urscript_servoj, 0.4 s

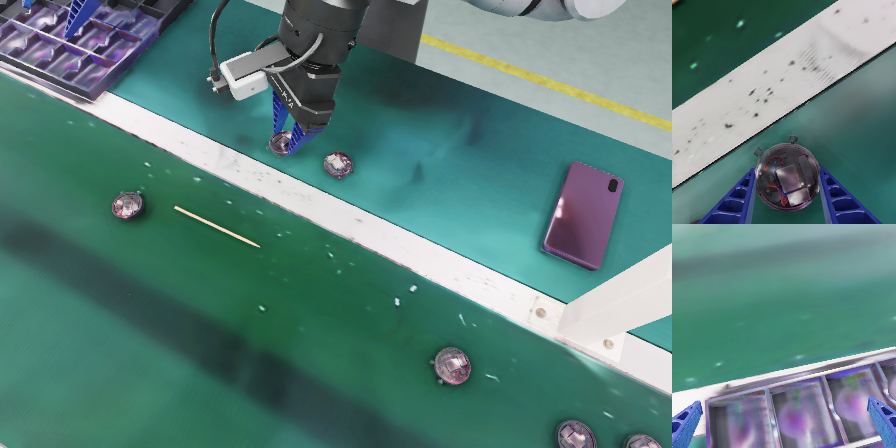R joints 2 -9 2 -121 -14 56 -94, 439 -218 99, 81 13 -57, 15 -99 -1, 103. L joints 0 24 -27 -129 7 88 66, 292 151 30, 41 -8 -91, -21 -98 -1, 41. Camera 500 492 535, -31 -33 -89, -74 67 1
servoj([0.0353, -0.1644, 0.0308, -2.1051, -0.2363, 0.9703, -1.6415]) # right
rq_move(0) # right
servoj([-0.0035, 0.4128, -0.4677, -2.2506, 0.1170, 1.5342, 1.1505]) # left
rq_move(153) # left

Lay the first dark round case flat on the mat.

servoj([0.0241, 0.4047, -0.4984, -2.2511, 0.0841, 1.5125, 1.1389]) # left
rq_move(186) # left
